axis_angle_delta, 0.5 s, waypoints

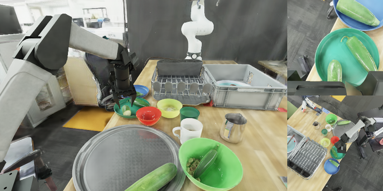R 402 280 59, 6 33 -94, 98 -18 0, 52. Camera 242 -279 405, 37 81 -46, 90 -43 -5

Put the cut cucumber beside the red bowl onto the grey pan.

position: 0.3 1.3 -3.4; rotation: 0.19 -0.86 -0.48 0.2; gripper: 5.2
